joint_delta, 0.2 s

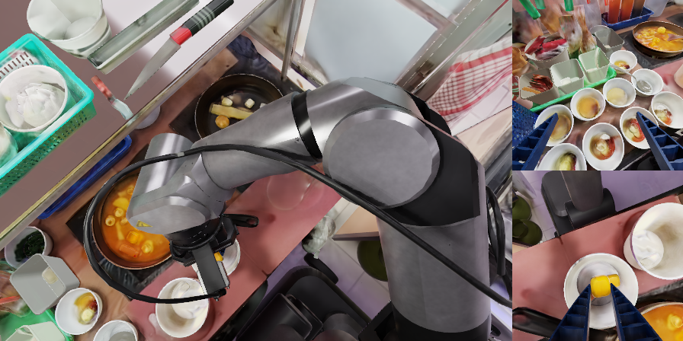R joints 54 -166 -59 -100 32 -64 -27, 289 -78 99, -35 17 -92, 35 94 4, 24. L joints 34 41 69 -129 -72 -82 -56, 244 403 179, 73 -34 -59, -42 -91 0, 101. Camera 245 -159 721, 16 -17 -97, -72 -69 0

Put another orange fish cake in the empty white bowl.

R529478513462544572485496
